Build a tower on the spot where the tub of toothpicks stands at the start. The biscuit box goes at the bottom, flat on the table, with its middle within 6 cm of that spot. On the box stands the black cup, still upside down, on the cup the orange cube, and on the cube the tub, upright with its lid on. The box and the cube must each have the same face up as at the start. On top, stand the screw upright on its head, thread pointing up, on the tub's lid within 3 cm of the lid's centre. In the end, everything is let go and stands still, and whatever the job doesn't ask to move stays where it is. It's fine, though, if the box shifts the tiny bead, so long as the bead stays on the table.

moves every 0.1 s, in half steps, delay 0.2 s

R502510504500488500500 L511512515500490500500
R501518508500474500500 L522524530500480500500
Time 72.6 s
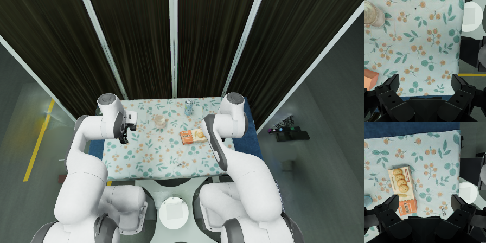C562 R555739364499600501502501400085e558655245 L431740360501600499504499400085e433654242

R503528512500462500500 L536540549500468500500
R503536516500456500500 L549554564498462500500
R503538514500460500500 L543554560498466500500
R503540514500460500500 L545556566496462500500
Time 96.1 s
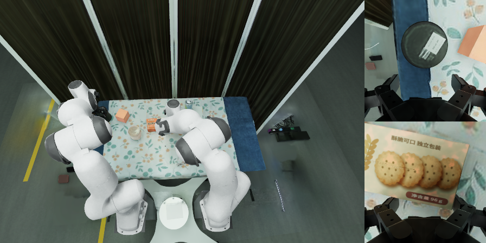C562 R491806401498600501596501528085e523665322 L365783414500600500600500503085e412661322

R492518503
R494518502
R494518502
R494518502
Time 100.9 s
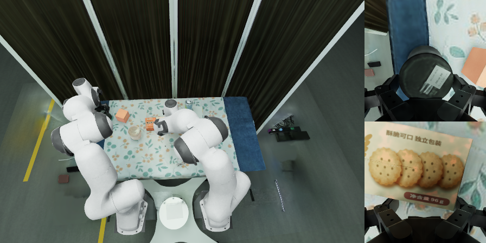C562 R489809402500600500596500527085e522667324 L364792426501600501600499502085e408671332

L501512510498494502500
L501512510
L501510508
L500508506
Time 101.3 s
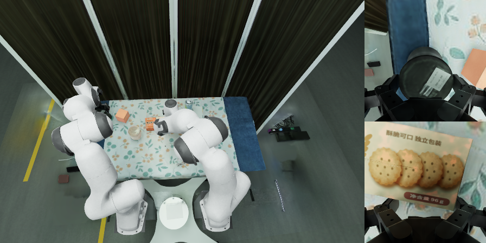C562 R489809402500600500596500527085e522667324 L365792426502600500600498503085e408672332

L496504502
L494500500
L494498498
L496496498
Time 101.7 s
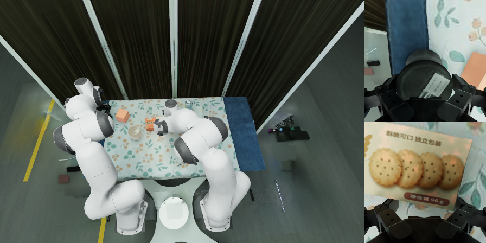C562 R489809402500600500596500527085e522667324 L365794428501600500600499504085e409673334

hold
hold
hold
hold
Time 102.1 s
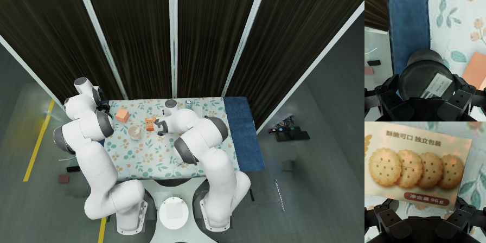C562 R489809402500600500596500527085e522667324 L364794428501600500600499505085e409673334

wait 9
R502488498 L502498498500502500460
R504476494 L502498498500502500460
R509462493 L502498498500502500460
R513450487 L500500496500502500460
R520434478496502500500 L500500498500502500460
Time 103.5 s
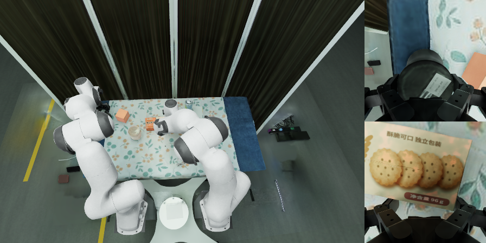C562 R489808402500600501596500527085e522666323 L364793428501600500600499505080e409673334

R527420468494506500500 L500500498500502500460
R532422454486520503460 L500486498
R535426443479532506460 L500472498
R535440433475542508460 L506446496
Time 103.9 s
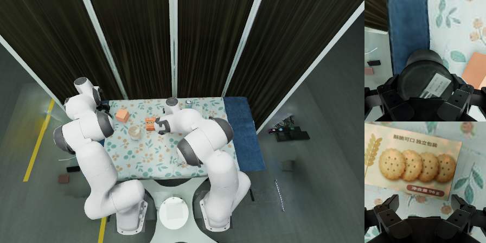C562 R490801401499600501596501526083e526662320 L364793428501600500600499504080e409673334

R536452427473546510468 L512424497
R532466430475544510477 L525410494
R527474436475540510486 L535404493500502502490
R525478442477536510495 L543406489
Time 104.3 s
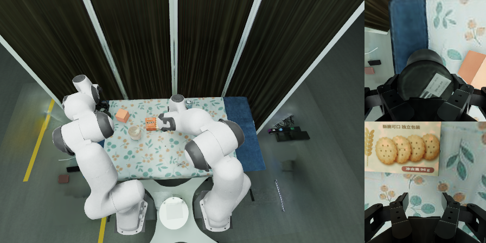C562 R494793394494599492599507509050e533657315 L365787428501600500600499504080e410670331

R518480455481528507500 L535432489
R515480457483528507500 L541438485500500502490
R514478455481530507500 L545442484
R516478449479532508500 L553436484
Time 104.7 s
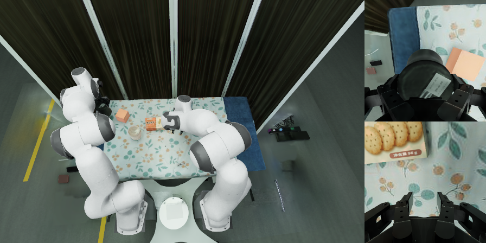C562 R498792388488598485599511493040e537654312 L371773428501600500600499500080e414664326

R513480457483526507500 L543448485
R515480457483526509500 L555454486500498502490
R516478455481528509500 L568462483
R516478449479532510500 L580466482500498502490
